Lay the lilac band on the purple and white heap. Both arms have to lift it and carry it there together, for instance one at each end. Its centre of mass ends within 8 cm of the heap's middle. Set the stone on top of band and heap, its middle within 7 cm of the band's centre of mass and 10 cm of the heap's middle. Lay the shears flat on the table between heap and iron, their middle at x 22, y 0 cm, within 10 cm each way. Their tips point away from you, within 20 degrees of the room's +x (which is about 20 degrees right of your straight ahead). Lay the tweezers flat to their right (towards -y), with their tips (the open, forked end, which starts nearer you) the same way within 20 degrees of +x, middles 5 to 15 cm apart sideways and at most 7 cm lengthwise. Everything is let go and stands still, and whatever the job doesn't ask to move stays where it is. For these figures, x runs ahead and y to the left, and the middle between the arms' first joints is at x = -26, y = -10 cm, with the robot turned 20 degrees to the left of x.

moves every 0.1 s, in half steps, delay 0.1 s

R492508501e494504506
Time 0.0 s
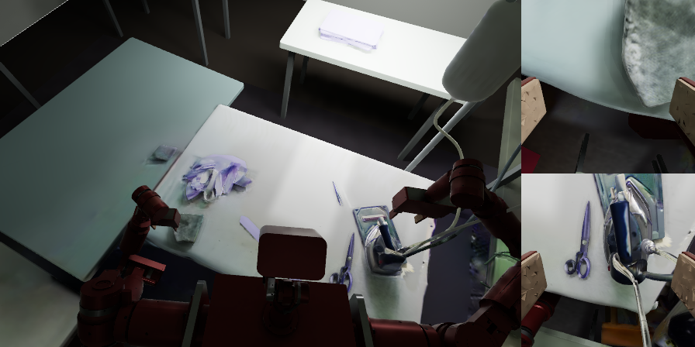C560 R620710331494600498599505486074e674673298 L416766342498600499600502494074e395747301

R474532504496496496500e482512521
R448564506493492490500e461522541
R422592500493488489500e442534557
R399614488493482487500e425548564
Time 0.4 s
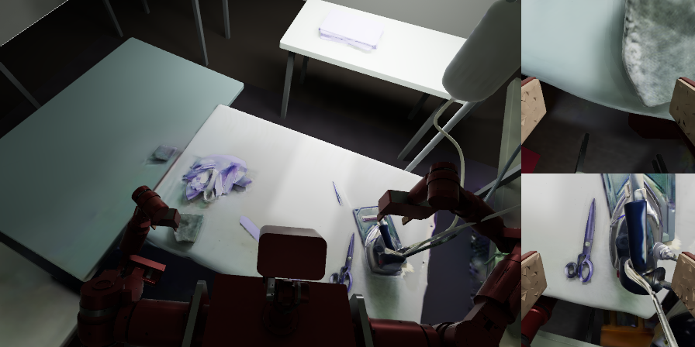C560 R611720332498600495599501489074e667677304 L416766342498600499600502494074e395747301

R383628471495476486500e407556567
R374632452497470488500e394562560
R370628430499466492500e384566551
R369618412502462498500e381566539
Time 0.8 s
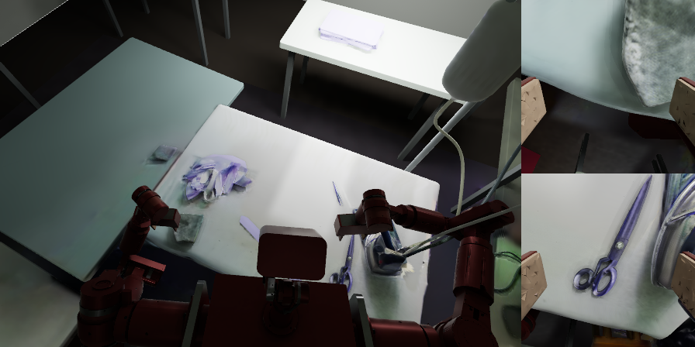C560 R584748324508599493599493508074e647689317 L416766342498600499600502494074e395747301

R376604399504460502500e380562527
R387586392504462506500e385554515
R402564395505464510500e396544504
R420544406503468512500e414534499
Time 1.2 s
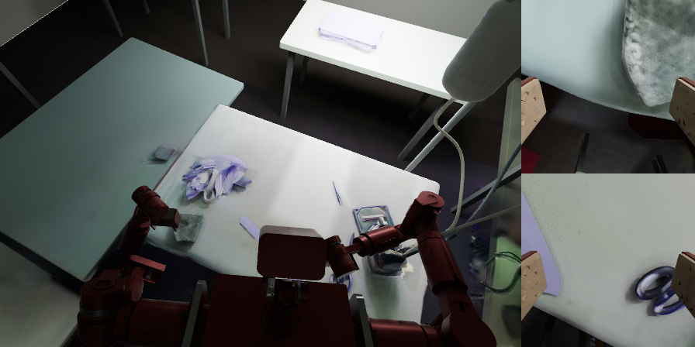C560 R555771299504600499592497538074e620703322 L416766342498600499600502494074e395747301

R444528430503478510500e437524495
R471516460502488504500e462514497
R493506487e488504499
R504500502
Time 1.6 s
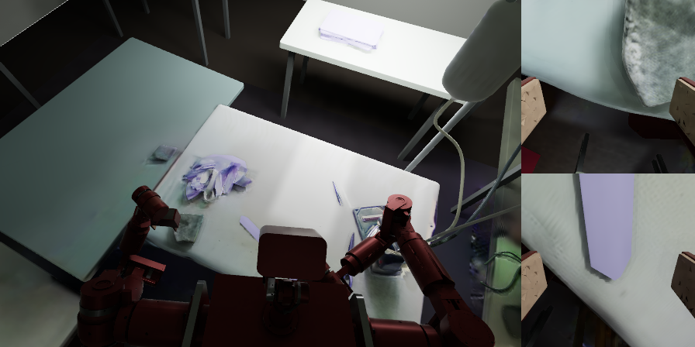C560 R546774288499600499588501548074e609707322 L416766342498600499600502494074e395747301

R506500506
R506502506
R504502506
R504500506
R504500504
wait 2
R498518504500496500500e504504498
R497556510500492500500e508514495
R499562510500492500500e510516493
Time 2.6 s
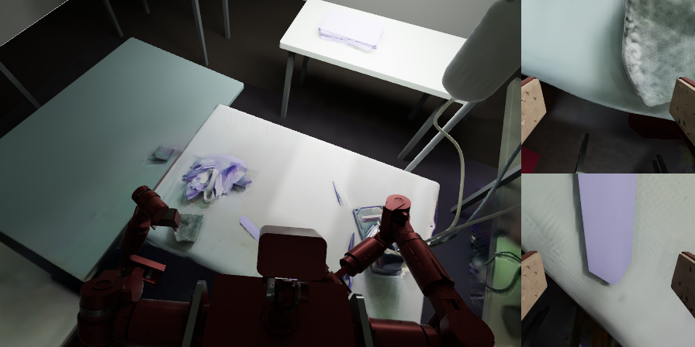C560 R546780289499600500586501551074e609708322 L416766342498600499600502494074e395747301

R502528506e506508498
R500504502
hold
hold
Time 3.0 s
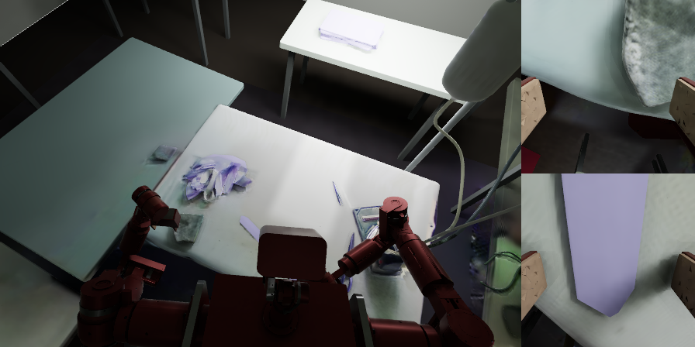C560 R546784290500600500585500553074e610709321 L416766342498600499600502494074e395747301

hold
R500502500500500500477
R500502500500500500477
R500502500500500500494
R500504500
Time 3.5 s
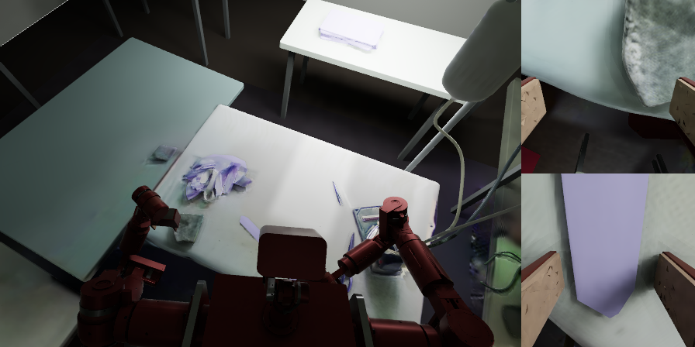C560 R546784290499600500585500553052e610709321 L416766342498600499600502494074e395747301

hold
R500502500
R500504500
hold
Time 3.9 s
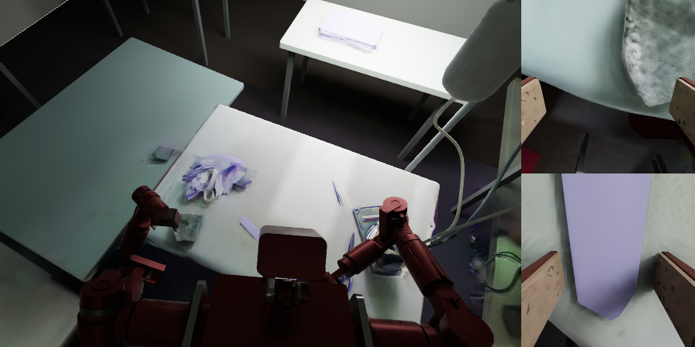C560 R546784290499600500585501553052e610710321 L416766342498600499600502494074e395747301

hold
R500502500
R500504500
R500504500e498490504
R500500500
hold
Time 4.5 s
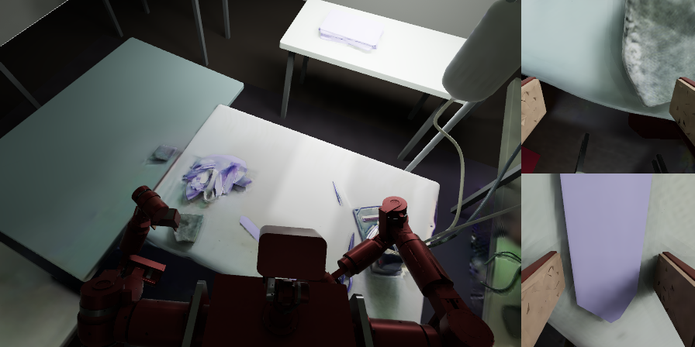C560 R546784290499600500585501552052e610709321 L416766342498600499600502494074e395747301

hold
R500498500
R500496500
hold
R502500498500500500460
R500500498500500500460
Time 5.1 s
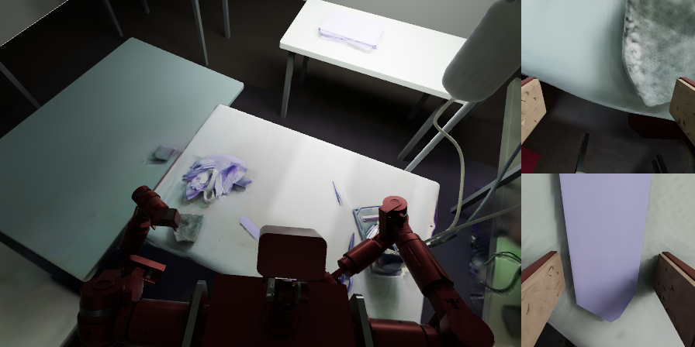C560 R546784290499600500585501553043e610708321 L416766342498600499600502494074e395747301

R500500500500500500465
R500500500500500500465
R500500500500500500465
hold
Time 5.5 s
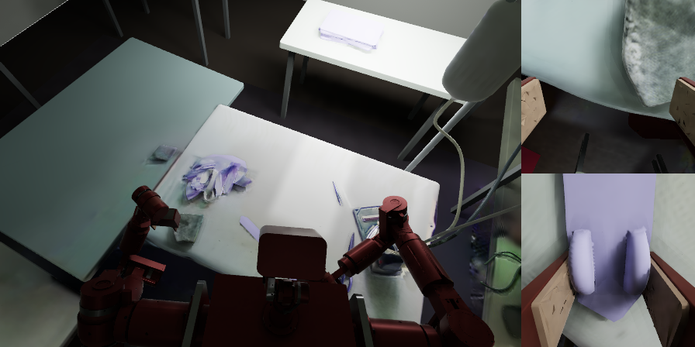C560 R546784290499600500585501553035e610708321 L416766342498600499600502494074e396747302

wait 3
L524484502500492500500
L549468506500486500500
L571454510502484500500
L581446510502478500500e566470555
L585444511500478498500e535454561
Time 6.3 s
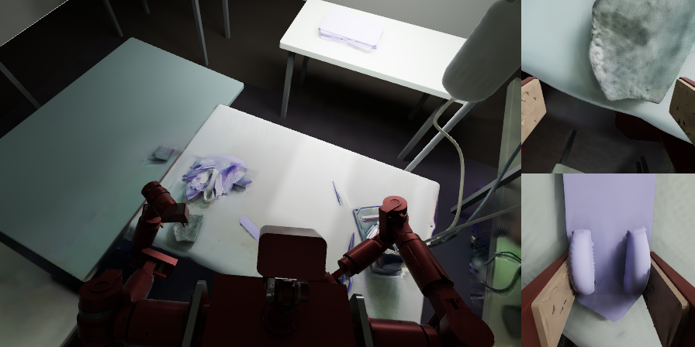C560 R546784290499600500585501553035e610708321 L427759343499600499600501507074e407744309

L583444512500480498500
L547468506502490500500
L510492503
hold
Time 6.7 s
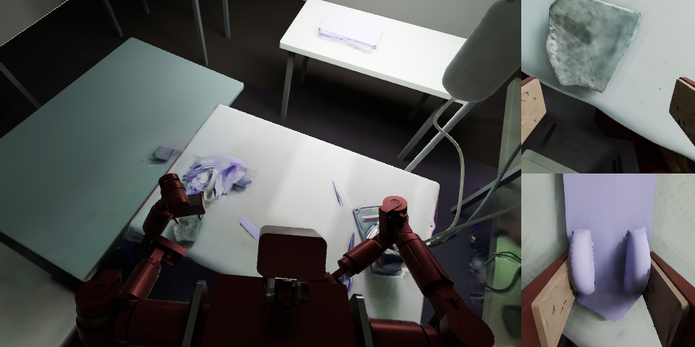C560 R546784290499600500585501553035e610708321 L441750345500600500598500518074e414737318

hold
L514506503498498500500e508500501
L553518510496488498500e526500502
L598534518494474496500e546498500
L634550522494466496500e568496499
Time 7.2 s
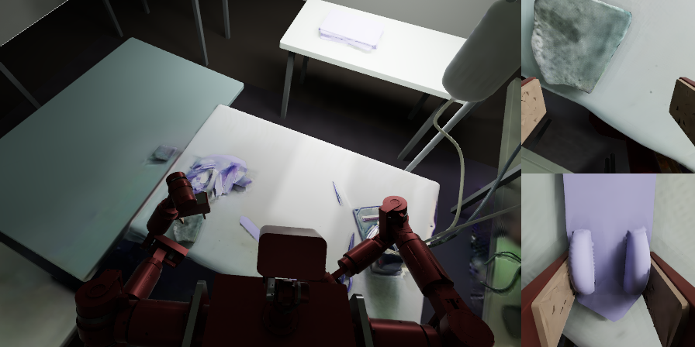C560 R546784290499600500585501553035e610708321 L451755347500600496596501529074e420737318

L652560520496460498500e580494496
L656564514500458502500e584490493
L643564511504460504500e581488490
L621556509506466504500e571488486
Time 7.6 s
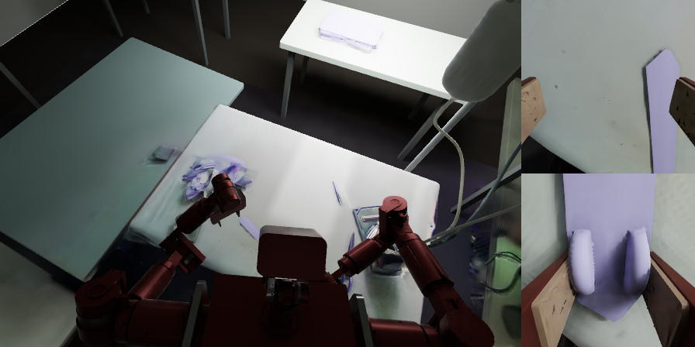C560 R546784290499600500585501553035e610708321 L480767351501600496583501555074e434735317

L593542505506474502500e555488488
L554526502504486502500e533494491
L518510501e512498497
hold
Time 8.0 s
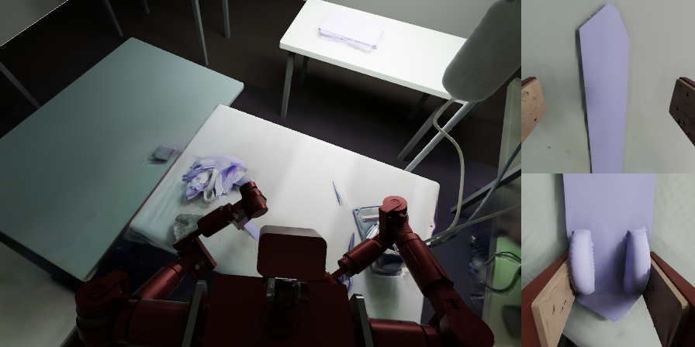C560 R546784290499600500585501553035e610708321 L497775352500600499573501568074e444733315

hold
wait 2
L500516500e492506497
L498552498e479516492
L496558496e477520490
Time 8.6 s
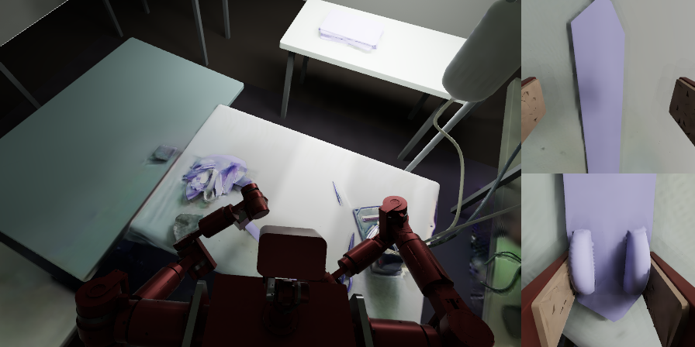C560 R546784290499600500585501553035e610708321 L498777351500600500574500568074e444734315

L496528496e487510493
L498506498
hold
hold
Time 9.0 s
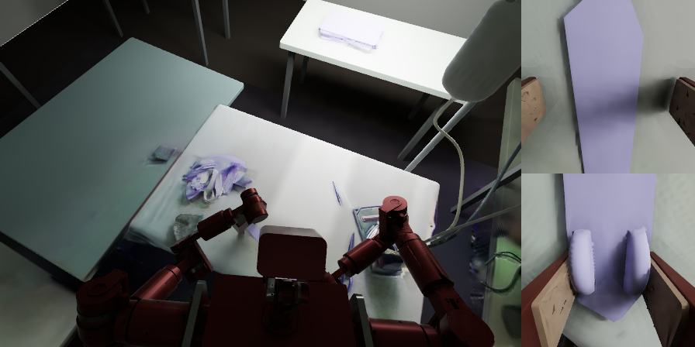C560 R546784290499600500585501553035e610708321 L497783351500600500573501568074e442736314

hold
L500500500500498500477
L500502500500498500477
L500502500500500500494
L500502500e481490516
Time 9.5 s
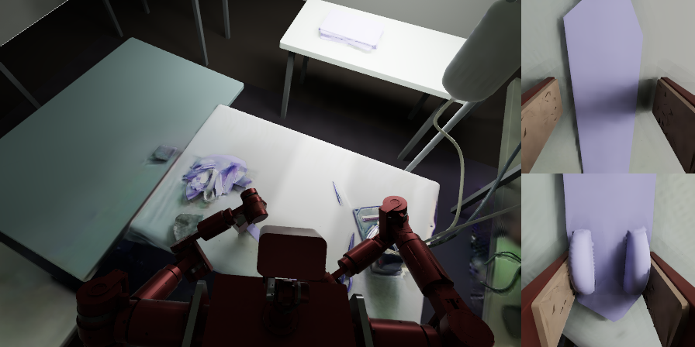C560 R546784290499600500585501553035e610708321 L497783351500600500573500568053e441736314

Le479488520
L498502502
hold
L500504500
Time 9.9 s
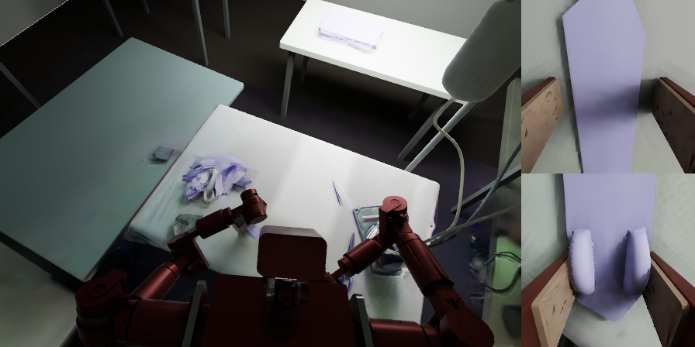C560 R546784290499600500585501553035e610708321 L497784351500600500573501568053e439734316

Le485492513
L500502500e483488515
L500500500
L500500500
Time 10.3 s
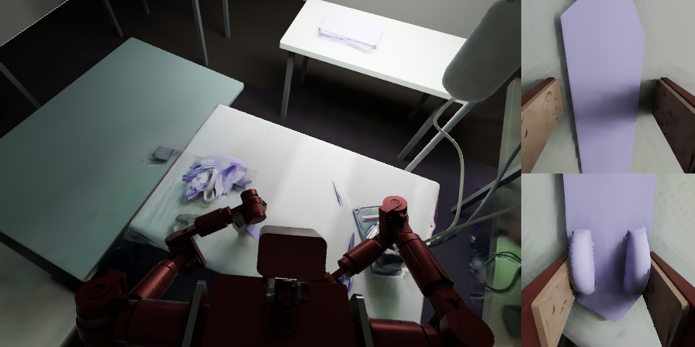C560 R546784290499600500585501553035e610708321 L497784351500600500573500568052e437733318

hold
hold
L500500500500500500460
L500500500500500500460
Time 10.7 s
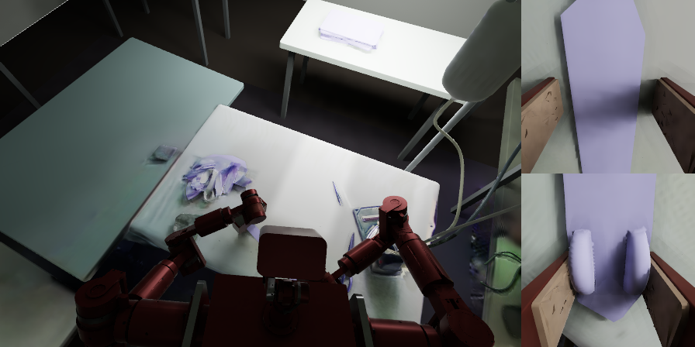C560 R546784290499600500585501553035e610708321 L497784351500600500573500568045e437733318

L500500500500500500464
L500500500500500500464
L500500500500500500464
hold
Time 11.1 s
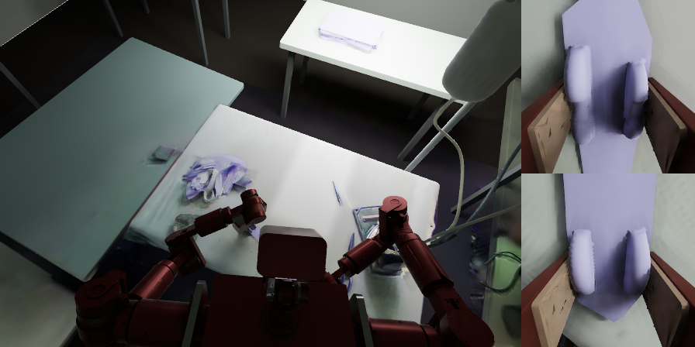C560 R546784290499600500585501553035e610707322 L497784351500600500573500568037e437732319

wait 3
R500468502 L502468498
R498436504 L502436498
R477434536504498504490 L480434528504498500490
R459442565509498507490 L456442556506498500490
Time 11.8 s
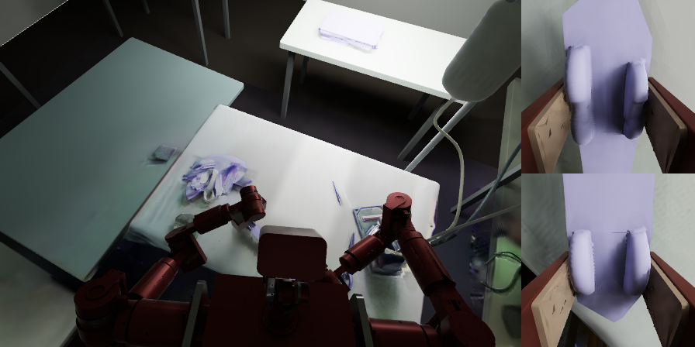C560 R545776292499600500585501553035e609703323 L496776352500600500573500569037e437730321

R456444576511498507490 L449444564508498499490e455456544
R456446574511496507490 L449444564508496499490e455454542
R455446572511498509490 L449444566508496499490
R456444574511498509490 L451444566508496501490
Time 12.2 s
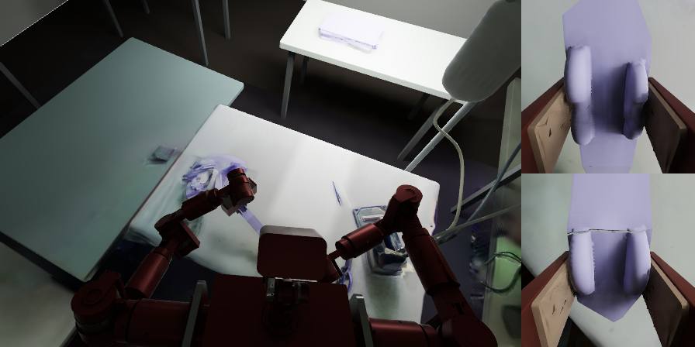C560 R536764308493599508584502555035e607694326 L486764365501600506571495570037e430722329

R456444574511496507490e487450507 L449444564508496501490
R453444572511498507490e484452505 L449444564508496499490
R453444572511498509490 L449444564508496499490
R455446572511496509490 L449442566508496499490
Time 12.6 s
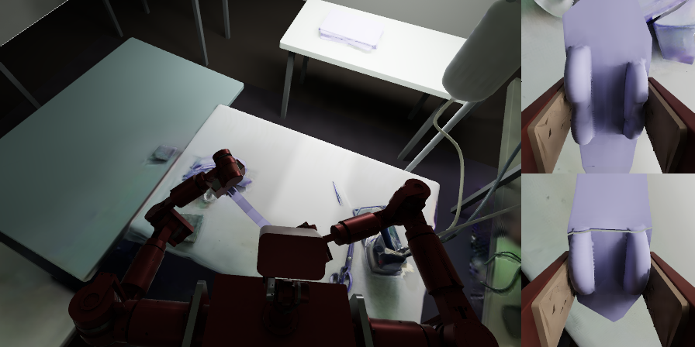C560 R526752324487598516582502557035e605685327 L475752379500599512570492571037e424713334

R455444572511496507490 L449442566508496499490
R455444572511498507490 L449444564508496499490
R453444572511498509490 L449444564508496499490
R453444572511498509490 L449442564508496499490
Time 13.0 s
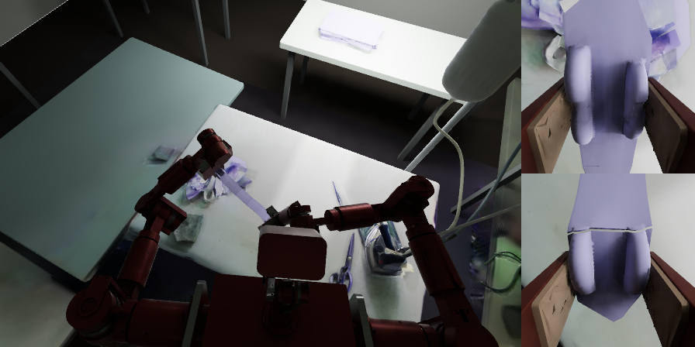C560 R516740340480595523580502560035e601679327 L464740393500599517568488573037e418704338

R472478546506498506490 L465474543506496500490
R486512521 L484508521
R489520517502500502490 L489520515
R491520515 L489520515
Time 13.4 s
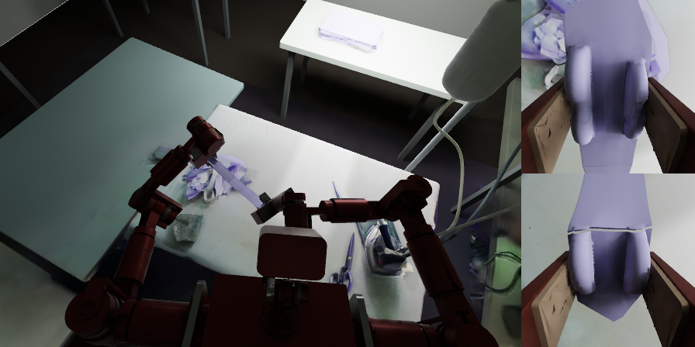C560 R510736349476593527579503561035e598677327 L458736401500598520566485573037e416699340

R491520515502498502490 L489518513502500500490
R489520515 L489518513
R491520515502500502490 L487520515502498500490
R493514511 L491514511
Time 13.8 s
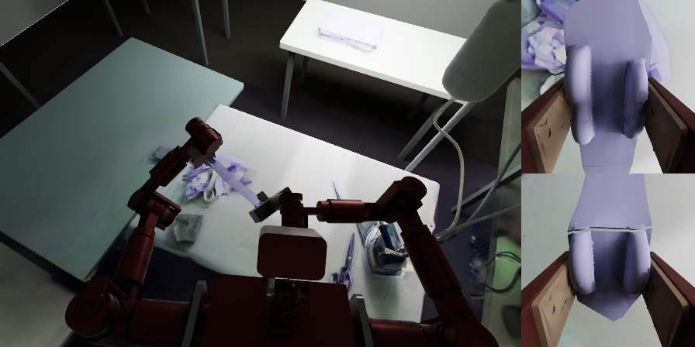C560 R508741352475593528579503561035e597680327 L455740404500598521566484574037e415701339

R493514511502500502490 L493514509
R491520513 L491518513502500502490
R491522515502498502490 L487520513
R491520515 L487520513
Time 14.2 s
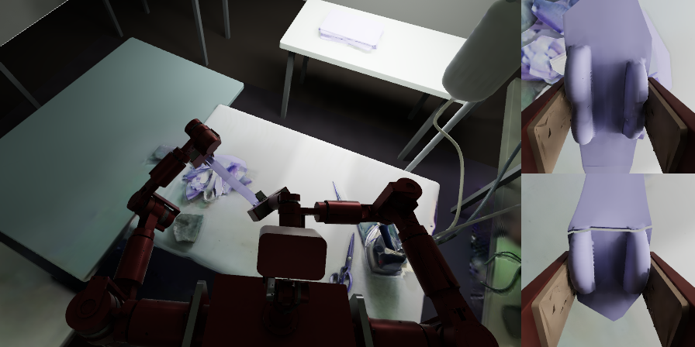C560 R506745355473592530578503562035e596683326 L453744407500597523565483574037e414702339

R491520515502500502490 L489520515502498500490
R489520515 L489520515
R489522515502500502490 L489520513
R493516509 L491514509
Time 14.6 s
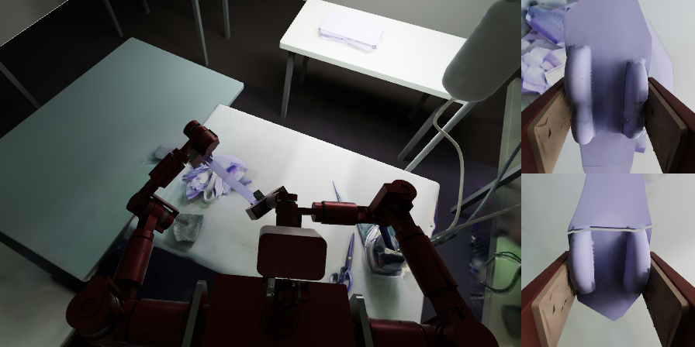C560 R504749359472591531578503562035e595685326 L451748410500597524565482574037e413704338

R493516511502498500490 L491514509502500500490
R491518515 L491518513
R491520515502500502490 L489520515502500500490
R489522515502500504490e496524496 L489518515
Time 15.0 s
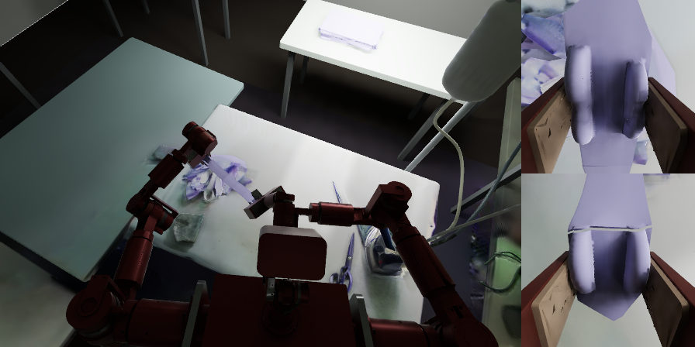C560 R502753361472590532578502563035e593688325 L449752413500597525565481574037e412705338

R489520515 L489520513502498500490
R491520513502498502490 L489520513
R491520513 L487520513
R493516511 L491514511
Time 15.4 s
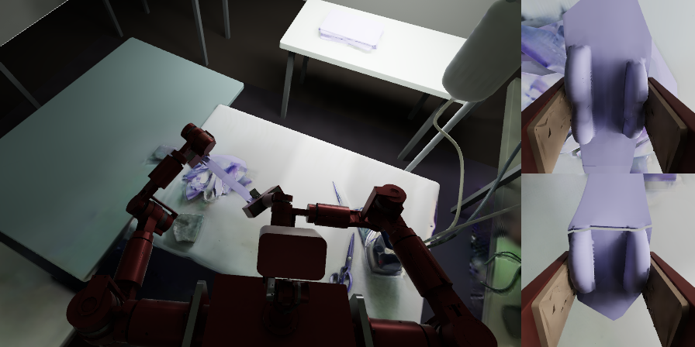C560 R500757365470589533577503563035e592692324 L447756416500597526564480574037e412706337

R491516511502500502490 L493514511502500500490
R491520515 L491518513
R491520515502500502490 L489520513502498500490
R489520513502500502490 L489520513
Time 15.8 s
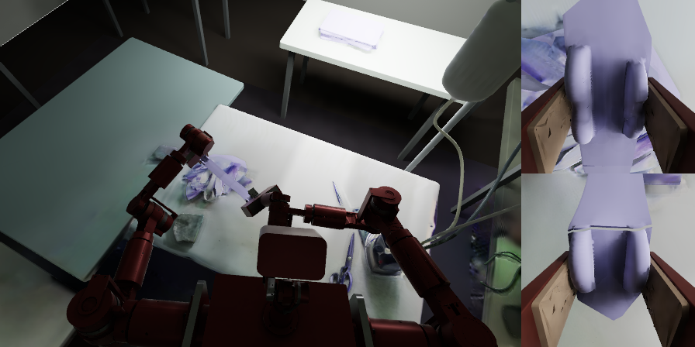C560 R498761368469588535577503563035e590694323 L444760418500596527564479574037e412706337

R491522515502498502490e489526491 L489520513
R491520515e491526491 L489518513502500500490
R491520513502500502490 L491518513
R491516511 L493516509
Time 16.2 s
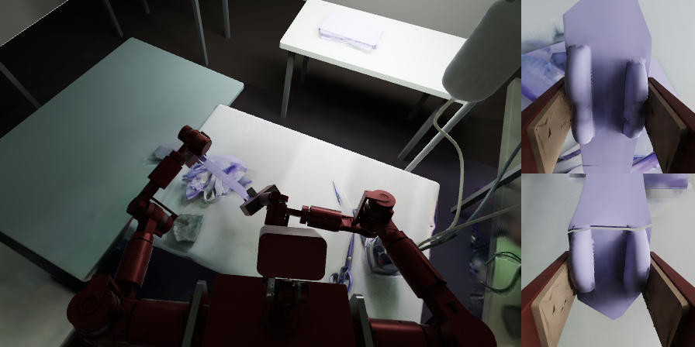C560 R496766371467587536577502564035e588698322 L441764421500596528563478575037e412707337

R493514509 L493512509
R493514509502500502490 L491512511502500502490
R493514509 L493512509
R495512508 L494512506
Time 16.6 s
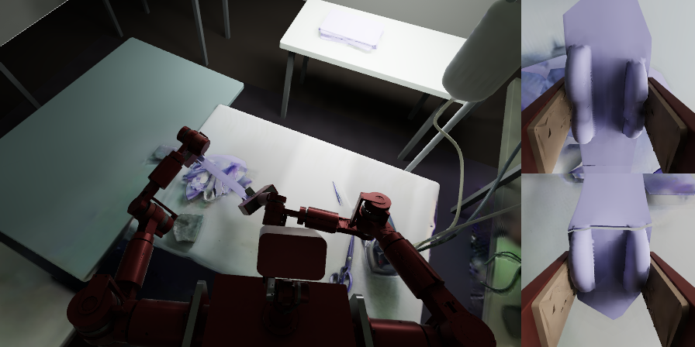C560 R495769373466587537577502564035e586700321 L439767424499596529562478575037e413707337

R494510506 L494510506
R494510506502498502490 L496510506502498500490
R494508506e497518492 L496508506
R496508506e493516492 L494508504
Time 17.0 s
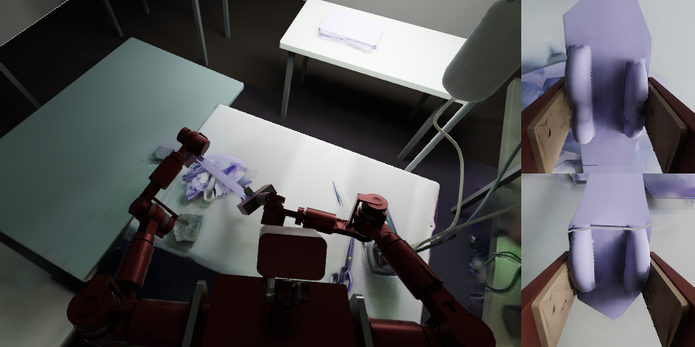C560 R493771375465586538576502565035e584702320 L438769425499595530562477575037e414708337

R496508504 L496506504
R496506504 L498506504
R496506502 L498506504
R498506502 L496506504
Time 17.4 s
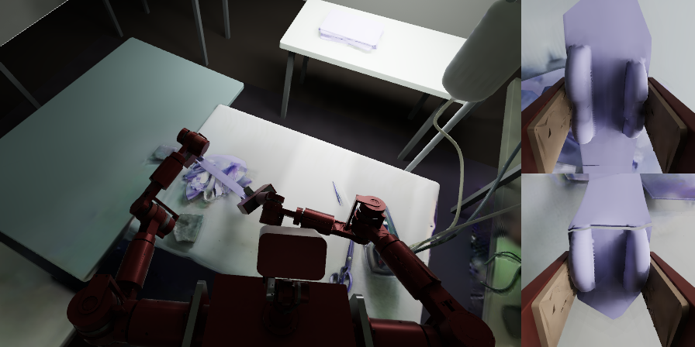C560 R493773376466586538576502565035e583703319 L437771426498595530562478575037e414708337

R498506504502500502490 L498504502
R498504504 L498504502
R498504502 L498504502
R498504502 L498502502
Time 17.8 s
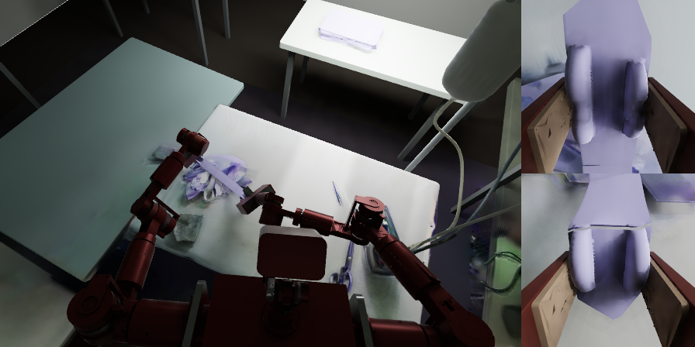C560 R492774377465585539576502565035e582704318 L436772426498595530562478575037e415708337

R498504502 L498502502
R498502502 L500504502
R498502502 L500504502
R498504502 L498502502
